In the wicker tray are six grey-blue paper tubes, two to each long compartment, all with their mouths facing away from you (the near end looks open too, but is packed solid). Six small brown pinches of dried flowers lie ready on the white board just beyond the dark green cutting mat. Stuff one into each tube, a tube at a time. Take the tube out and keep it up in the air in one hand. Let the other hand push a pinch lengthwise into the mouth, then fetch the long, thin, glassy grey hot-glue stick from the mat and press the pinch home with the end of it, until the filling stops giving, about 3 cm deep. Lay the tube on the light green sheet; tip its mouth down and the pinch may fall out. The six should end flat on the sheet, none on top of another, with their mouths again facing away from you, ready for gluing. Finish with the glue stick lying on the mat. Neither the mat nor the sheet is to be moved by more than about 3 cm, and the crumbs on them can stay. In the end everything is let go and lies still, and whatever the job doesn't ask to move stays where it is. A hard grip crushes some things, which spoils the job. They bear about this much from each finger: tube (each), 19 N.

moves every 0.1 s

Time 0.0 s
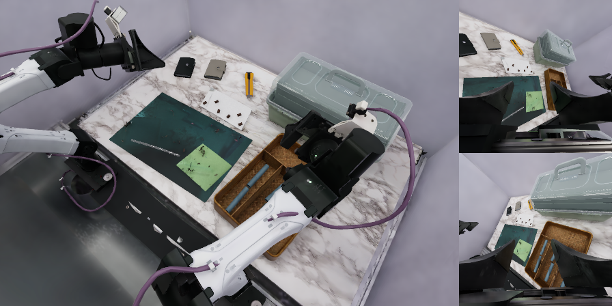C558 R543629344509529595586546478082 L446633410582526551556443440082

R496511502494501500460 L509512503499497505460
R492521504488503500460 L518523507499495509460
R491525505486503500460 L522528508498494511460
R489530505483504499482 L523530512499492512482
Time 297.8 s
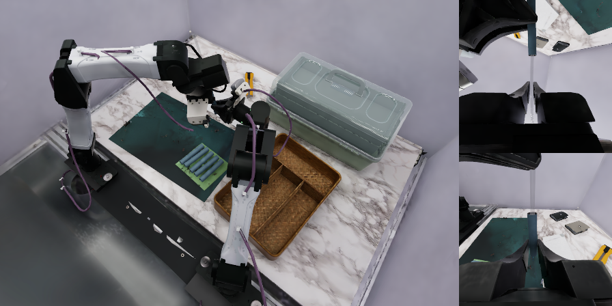C558 R484675407419489558559498581017 L481647408517576563402518505006

L498494500
L498494500
L498493500
L498493500
L498494500
L498494500
L498494500
L498496500
L499498500
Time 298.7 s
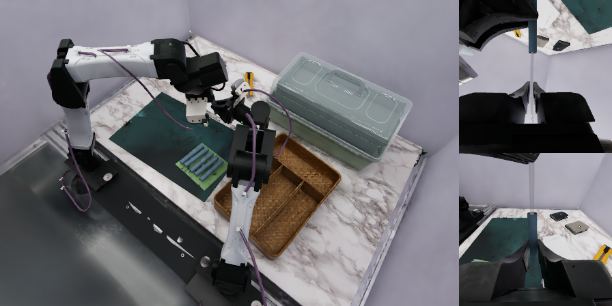C558 R484675407419489558559498581017 L480646408518575563402519505006

hold
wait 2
L500503501
L500504501
L500505501
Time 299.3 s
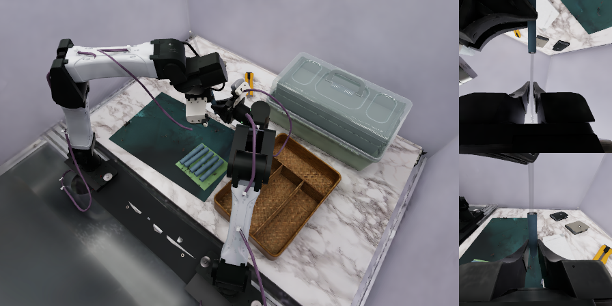C558 R484675407419489558559498581017 L480646408517575563402519505006

L501505500
L503508500
L504510500
L504510500
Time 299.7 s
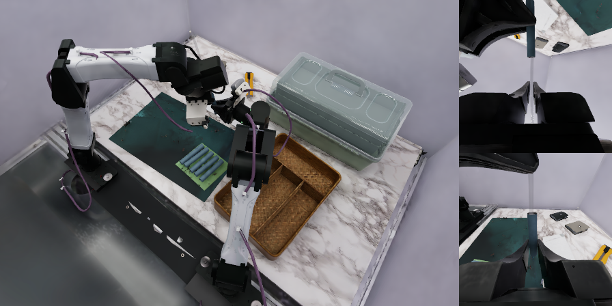C558 R484675407419489558559498581017 L480649408517576563402518505006

L504509500
L504508500
L504509500
L504510500
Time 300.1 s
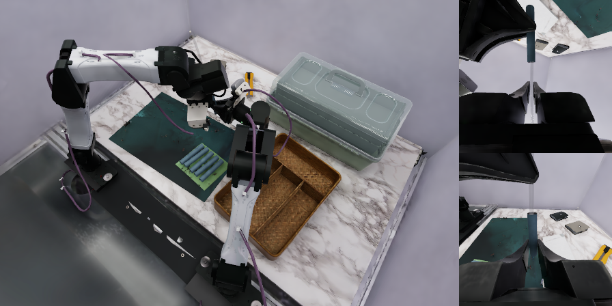C558 R484675407419489558559498581017 L481651408517576563402518505006

L504510500
L504507500
L503505500
L503505500
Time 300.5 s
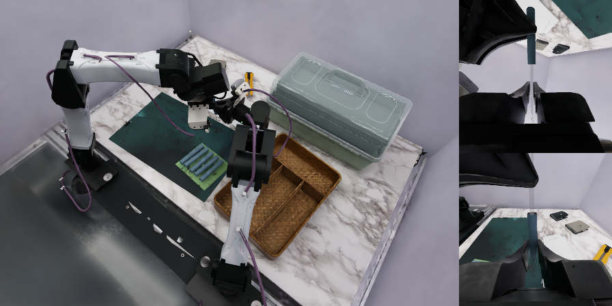C558 R484675407419489558559499581017 L481652408517575564402518505006

L503505500
L502505500
L502505500
L502504500
L502504500
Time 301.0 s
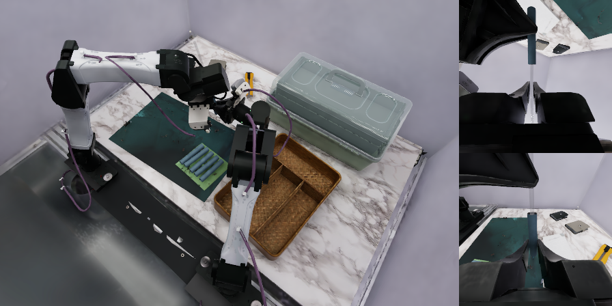C558 R484675407420489558559499581017 L481652408518574564402519505006

L501504500
L501504500
L501504500
L501504500
L501504500
L501504500
L501504500
L501503500
L501503500
L501503500
L501503500
L501503500
L500503500
L501503500
L501502499
L500502499
L500502500
L497496501
L494490503
L493484502
L491478503
L489471504
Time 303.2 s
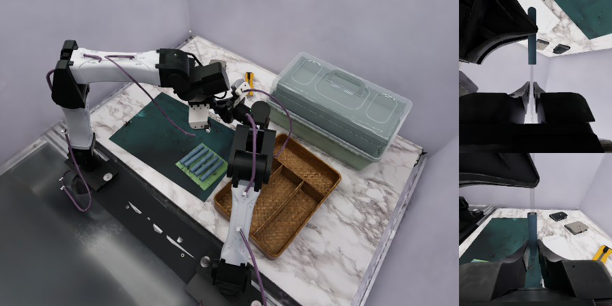C558 R484674407419488558559497581017 L481651408518575564402520505006

L488466505
R499502500 L485458506
R499504500497500501500 L482450508
R500507494491506501500 L477455512499495496495
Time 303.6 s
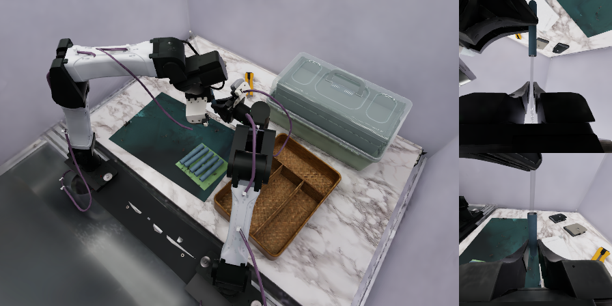C558 R484674407419488558559495581017 L480645408519577561402521504006

R501509487485511501500 L471465516494490493495
R502511481480516500500 L467479515490485490495
R504502482480520499500 L466484513488482486495
R506500484481522497500 L468488506488481482495
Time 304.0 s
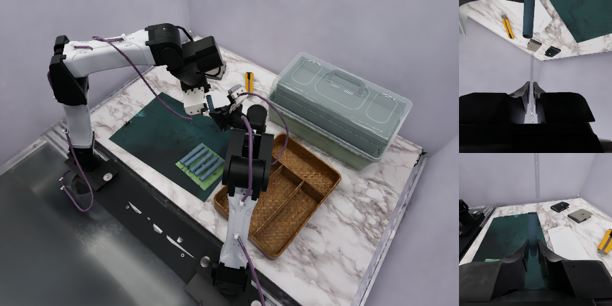C558 R483676400427498568567509573017 L474645413515583554404524489006

R508506484480523497500 L469491502488481480495
R509515482477523497500 L468497499487480479495
R509520481476523498500 L472500499487480478495
R510521479475523498500 L475502500488479477495
